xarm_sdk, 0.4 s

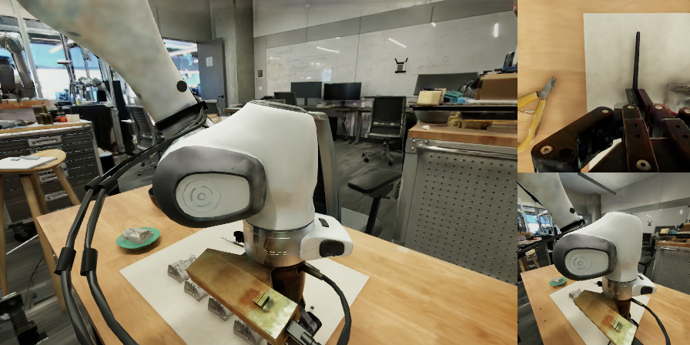R 462 -292 24, -2 -1 -100, -1 100 -1, 4. Camera 240 -468 387, 70 64 -31, 67 -74 -2
arm.set_servo_cartesian([462.0, -291.9, 23.8, -179.6, -1.2, -179.5])
arm.set_gripper_position(36)

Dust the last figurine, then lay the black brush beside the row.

arm.set_servo_cartesian([467.5, -291.9, 18.8, -180.1, -0.2, -179.2])
arm.set_gripper_position(224)
